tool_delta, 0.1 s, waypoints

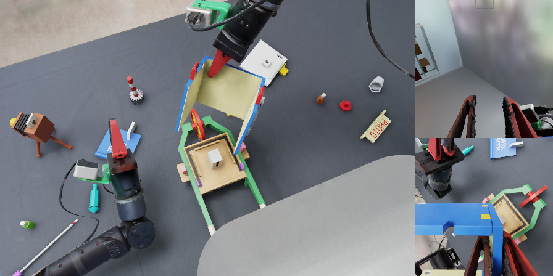R 17 433 326, -46 85 -24, 28 40 87, 6. L -182 515 258, -14 -63 77, 35 -76 -55, 23. Camera 783, 0 91 41, 100 0 0

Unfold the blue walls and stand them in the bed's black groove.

R478517582489480449494 L500500500500500500501
